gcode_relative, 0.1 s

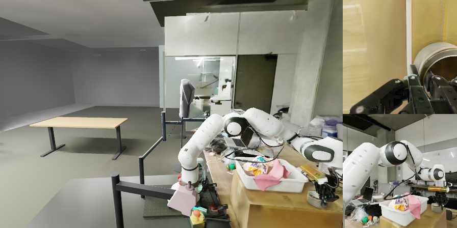R 658 -249 298, -1 -2 -100, 12 99 -2, 8. Camera -115 -976 913, -1 98 -20, 100 1 0

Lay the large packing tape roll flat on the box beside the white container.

G91 G1 X0.0 Y0.0 Z0.0 A0.1 B0.0 C0.1 S2.6
